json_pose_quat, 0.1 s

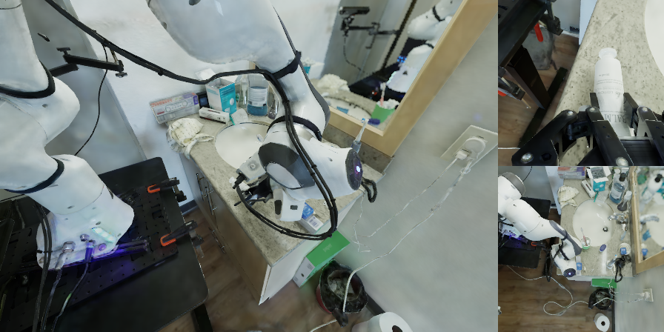R 398 -118 48, -23 65 -73, 93 36 3, 32. Camera 209 -441 518, 37 61 -70, 86 -50 1
{"arm": {"position": [0.398, -0.118, 0.048], "rotation": [0.297, -0.521, -0.769, -0.219], "gripper": 0.032}}

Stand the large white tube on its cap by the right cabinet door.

{"arm": {"position": [0.392, -0.123, 0.067], "rotation": [0.309, -0.525, -0.765, -0.209], "gripper": 0.000}}
